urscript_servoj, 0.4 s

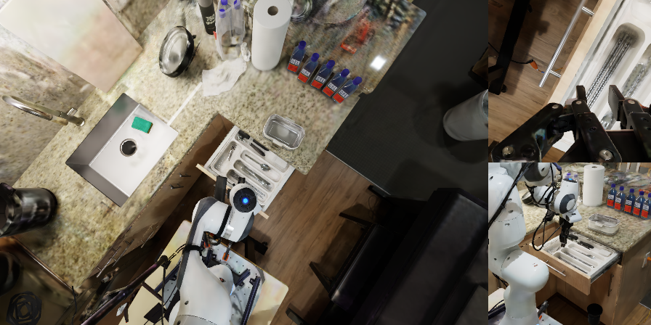R joints -1 -3 16 -143 10 139 77, 443 137 213, -4 10 -99, 93 38 0, 26. Camera 503 132 1082, 8 6 -99, 51 -86 -1
servoj([-0.0164, -0.0461, 0.2806, -2.4898, 0.1659, 2.4267, 1.3363])
rq_move(177)

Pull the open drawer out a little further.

servoj([0.1148, 0.2863, 0.2264, -2.3711, -0.1254, 2.6428, 2.0826])
rq_move(175)
